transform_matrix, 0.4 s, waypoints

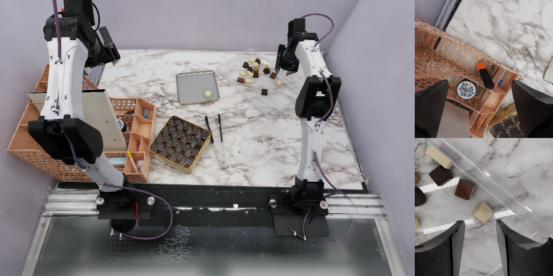R 577 -312 75, 49 -7 -87, -18 -98 -2, 40. L 373 377 292, 55 33 -77, 52 -86 0, 86. Camera -189 15 839, 48 1 -88, 2 -100 0
right matrix: 0.851 -0.179 0.494 0.577 -0.166 -0.984 -0.070 -0.312 0.498 -0.023 -0.867 0.075; gripper: 0.040
left matrix: 0.658 0.517 0.548 0.373 0.394 -0.856 0.334 0.377 0.642 -0.004 -0.767 0.292; gripper: 0.086

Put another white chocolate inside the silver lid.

right matrix: 0.872 -0.036 0.489 0.576 -0.034 -0.999 -0.014 -0.312 0.489 -0.004 -0.872 0.070
left matrix: 0.658 0.518 0.547 0.373 0.395 -0.856 0.334 0.377 0.641 -0.003 -0.767 0.292
